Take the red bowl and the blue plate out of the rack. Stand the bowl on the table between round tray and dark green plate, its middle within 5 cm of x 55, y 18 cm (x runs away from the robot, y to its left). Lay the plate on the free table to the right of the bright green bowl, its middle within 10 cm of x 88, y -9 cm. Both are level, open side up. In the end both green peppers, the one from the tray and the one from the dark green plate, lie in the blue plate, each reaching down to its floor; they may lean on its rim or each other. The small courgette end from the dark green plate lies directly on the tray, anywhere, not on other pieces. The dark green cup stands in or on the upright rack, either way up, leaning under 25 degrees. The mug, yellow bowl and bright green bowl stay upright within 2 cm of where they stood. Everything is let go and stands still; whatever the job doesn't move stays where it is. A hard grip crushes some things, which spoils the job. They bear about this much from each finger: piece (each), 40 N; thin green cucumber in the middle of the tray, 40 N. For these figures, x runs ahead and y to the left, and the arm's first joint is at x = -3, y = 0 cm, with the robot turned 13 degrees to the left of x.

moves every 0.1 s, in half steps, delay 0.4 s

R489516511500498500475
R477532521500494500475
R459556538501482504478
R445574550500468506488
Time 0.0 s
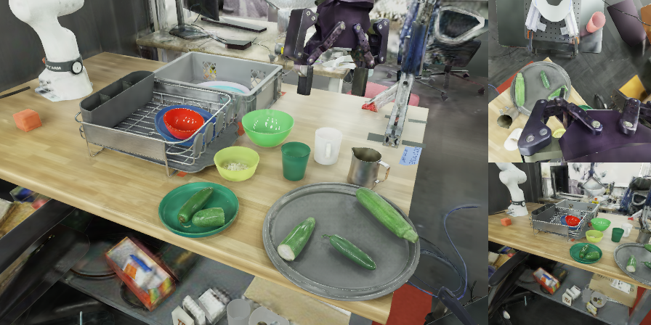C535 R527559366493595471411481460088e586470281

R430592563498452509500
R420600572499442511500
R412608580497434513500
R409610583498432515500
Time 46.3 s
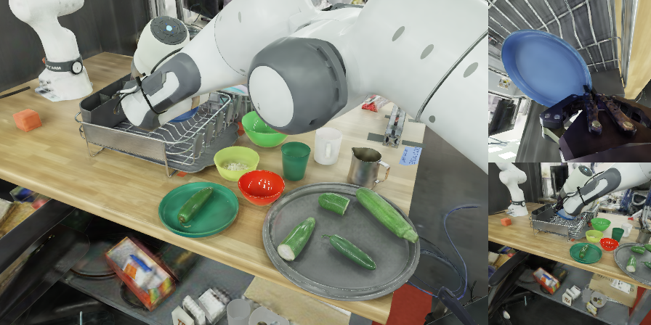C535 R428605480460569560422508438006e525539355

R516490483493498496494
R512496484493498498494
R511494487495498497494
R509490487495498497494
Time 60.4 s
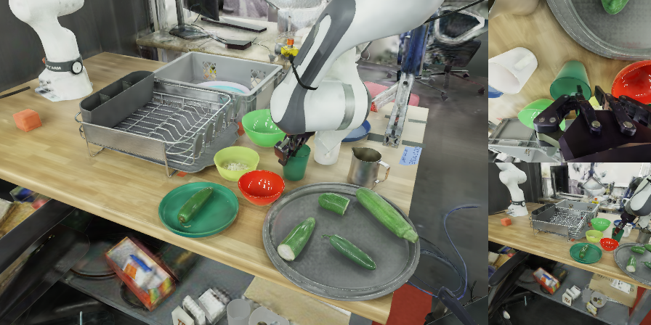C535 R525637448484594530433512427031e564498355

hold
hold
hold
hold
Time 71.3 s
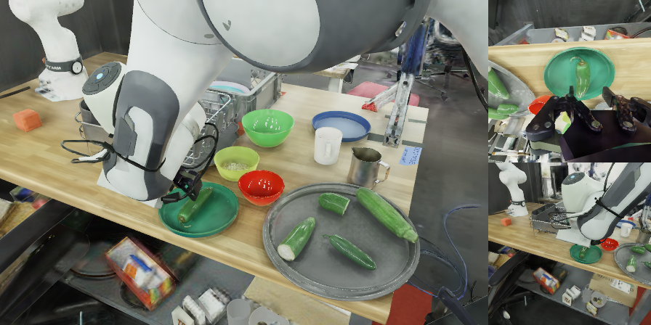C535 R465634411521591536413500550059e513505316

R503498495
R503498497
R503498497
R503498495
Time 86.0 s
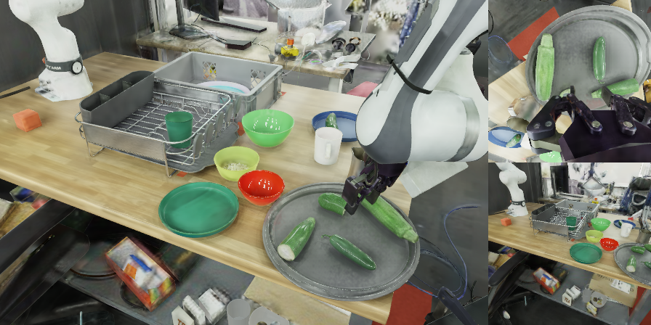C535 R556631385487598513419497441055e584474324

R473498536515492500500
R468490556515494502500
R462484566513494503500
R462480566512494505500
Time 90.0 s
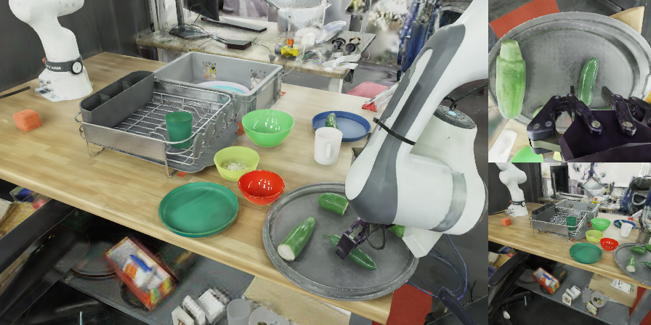C535 R551648382479596519429498430055e589490348

R500506500
hold
hold
hold
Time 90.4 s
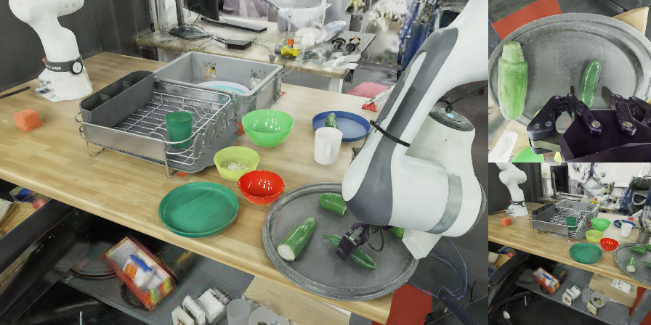C535 R551649383481596520429500430055e588491349

hold
hold
R502498499500500500460
R502498499500500500460
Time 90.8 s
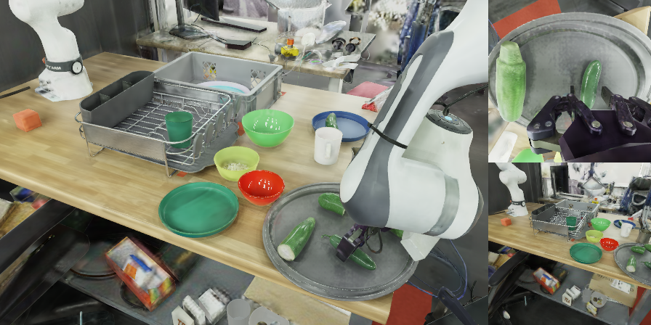C535 R551650383481596520429500430055e588492350

R502498499500500500460
R502498499500500500460
R502498499500500500467
R502498499500500500474
R502498499500500500474
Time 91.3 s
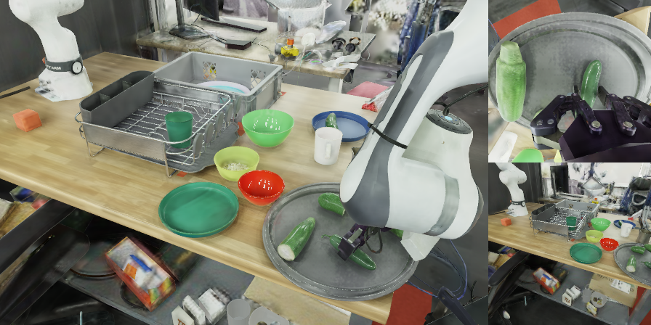C535 R551650383481596520429500430033e588492350

R502498499500500500474
R502474499
R502452499
R501416502
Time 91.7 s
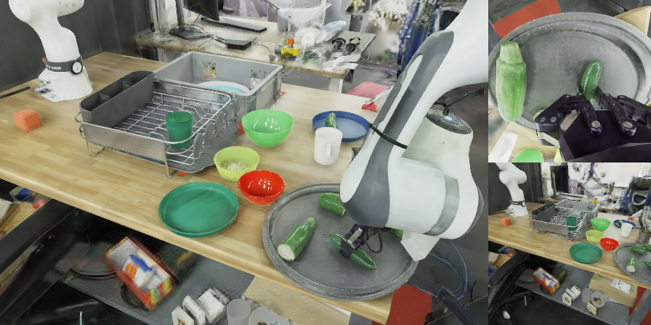C535 R551650383481596520428500430027e589490349

R502386499498502501490
R513364524499510498490
R534356542500516494490
R557384580501524489490
R566410615502530491490e485462421
R562440651502534493490
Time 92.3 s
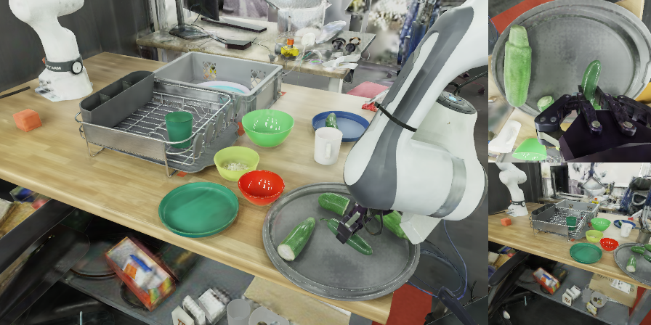C535 R548637388476595522428498431027e590483338

R547462672504534499490
R531480684505534503490
R521490693505536505490
R518502696504536507490
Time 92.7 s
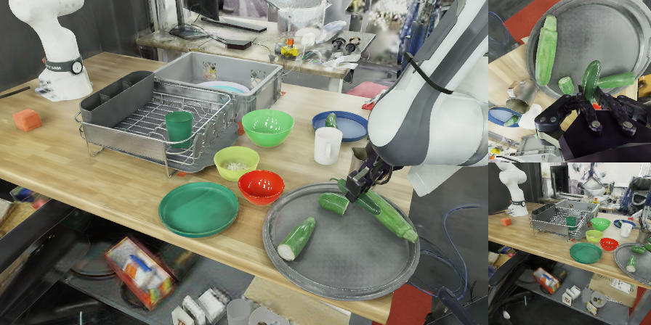C535 R557623402482595527420502440027e590475325

R521514693502534508490
R524524688502534508490
R530530687502534508490
R530534687502534506490
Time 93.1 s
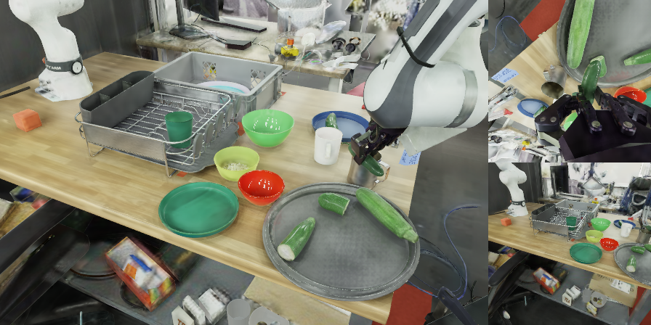C535 R564618428488593535411505454027e587478331

R531536689500532506490
R531536691502532506490
R532536692502534506490
R533544690502534506490
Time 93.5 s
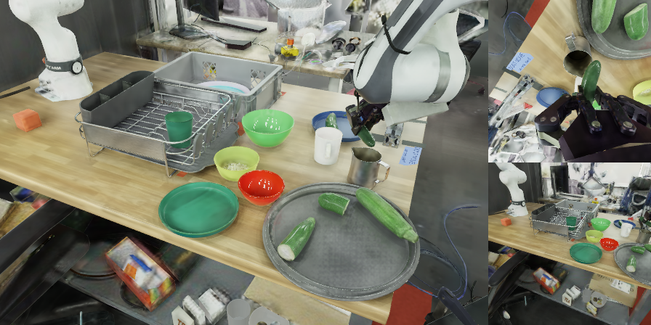C535 R570617455491591541405504470027e586486344

R531552689502534506490
R527568677502532506490
R527584667503528503490
R521608637501522502490
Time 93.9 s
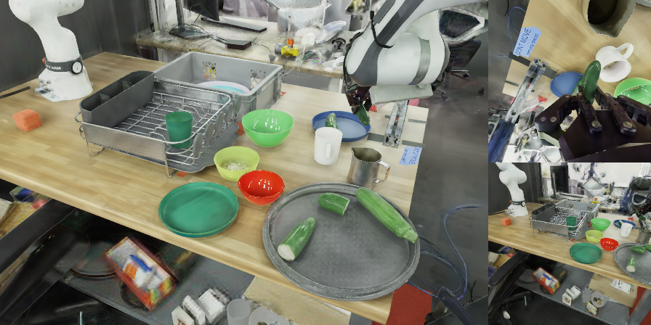C535 R576616481496589545401503485027e584499357

R516626614501518502490
R509634578499514502490
R503632551499510502490
R500620529498506501490
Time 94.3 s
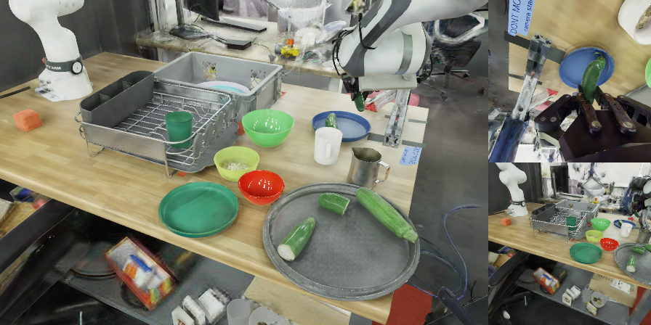C535 R581621504500588547400501499027e582516368

R498604517
R498582509
R497568505
R498552501
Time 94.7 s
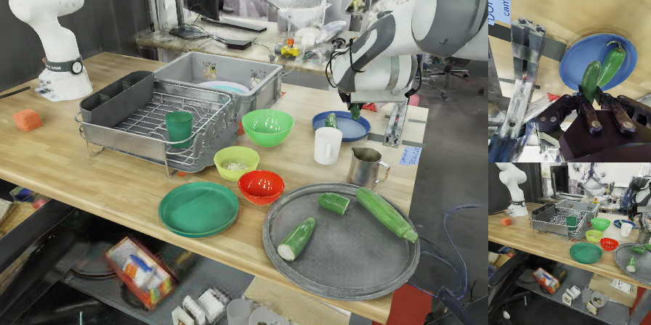C535 R583635513501588548400500503027e581535374

R499542496
R500538494496504499490
R502536491496504499490
R501536489494504500490
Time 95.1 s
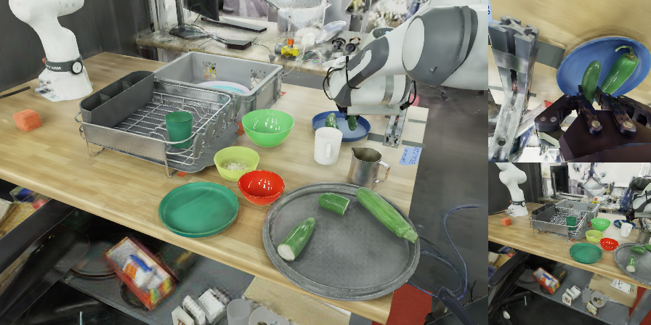C535 R582642515501587549400500503027e581544375

R501538487494504500490
R499532490496504499490
R498522494
R499510498
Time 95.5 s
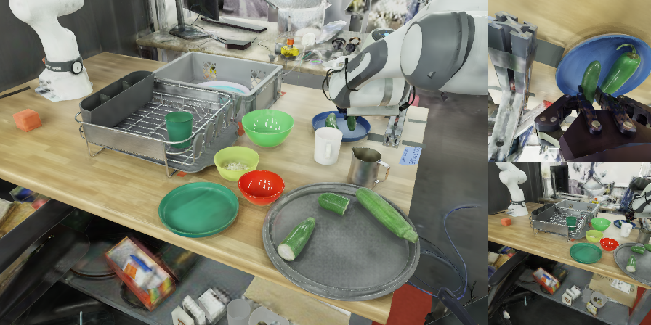C535 R582643515501587549400500503027e581546375

hold
R502496501
R502496499
hold
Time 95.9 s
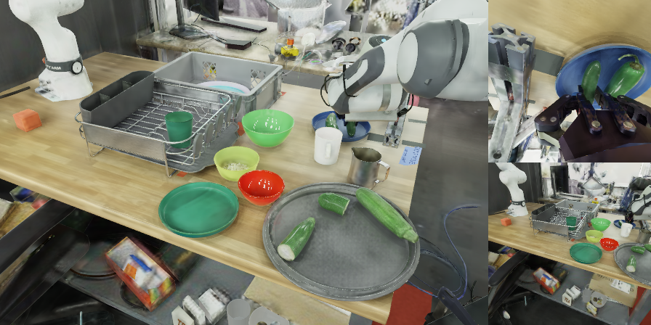C535 R582647514503588547400501504027e580548375

hold
hold
R501500498498500501517
R501500498498500501517
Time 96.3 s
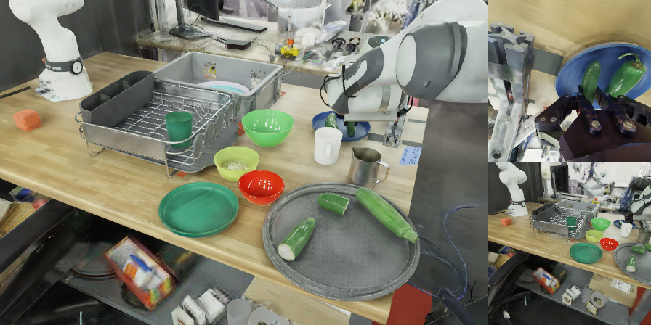C535 R582647514503588547400501505027e580548375

R499498498500500500517
R499498498500500500510
R499480490
R499462480
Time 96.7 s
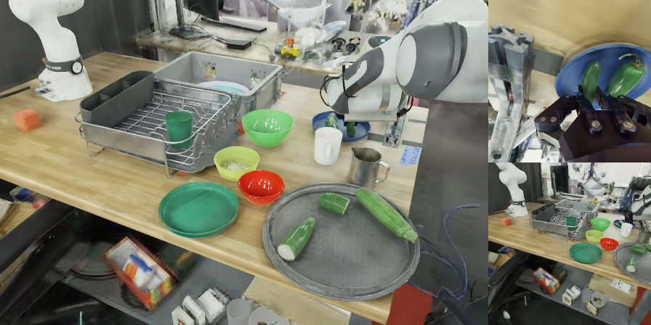C535 R582647514503588547400501505034e580548375

R498436463
R498414449
R499404434
R498400424
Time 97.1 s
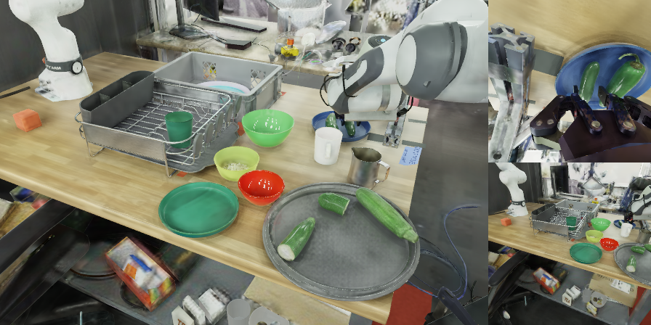C535 R582646514503588547400501505044e580545375

R497408420
R497418420
R497434426498498501540
R497446435498498501540
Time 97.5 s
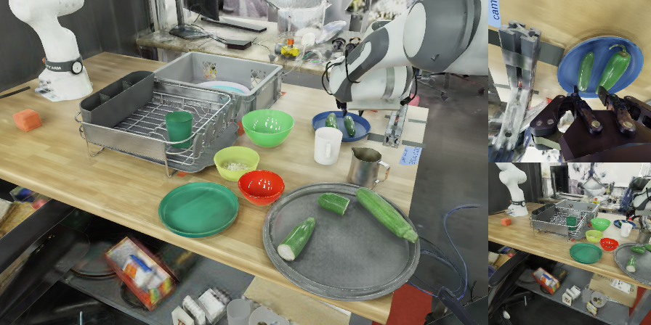C535 R582634512503588548400500505044e580533373

R497466449500498500540
R496480462500498500533
R495492472502498499524
R495496481502498499516
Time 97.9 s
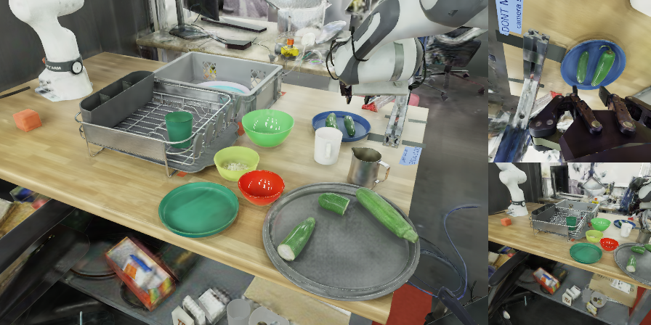C535 R582623505503588547400500505056e580520370

R494496485502498499507
R494494487
R495492489
R495494491
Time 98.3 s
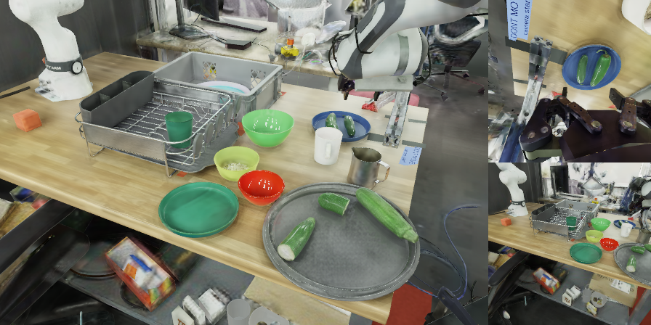C535 R582621502503589545400500506089e580515368

R496496495
R498498499
hold
hold
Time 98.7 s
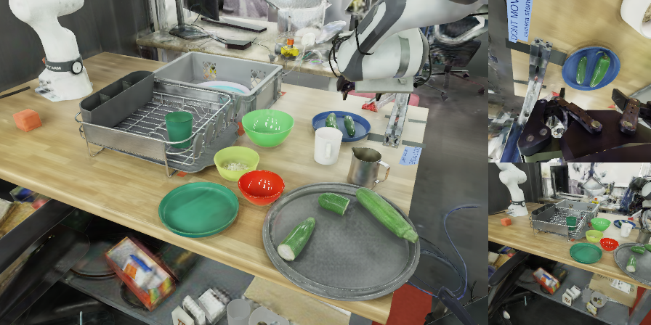C535 R582620500503589546400500505088e580513367

hold
hold
R501502504
hold
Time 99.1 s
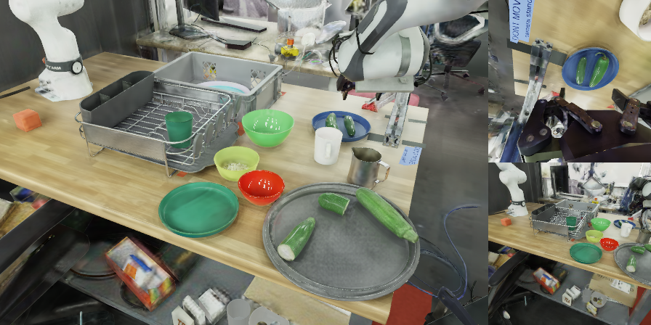C535 R581620500503589546400501505088e580512366

hold
hold
hold
hold
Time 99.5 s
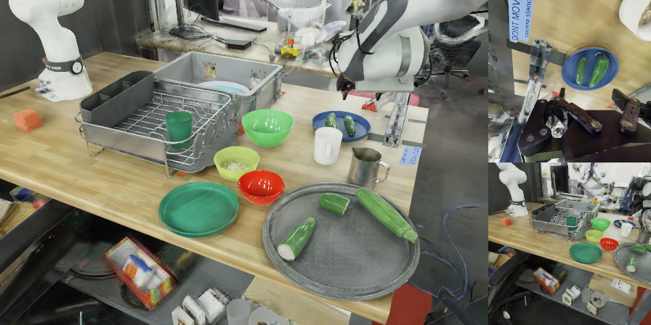C535 R582620500503589546400501505088e580513366

hold
hold
hold
hold
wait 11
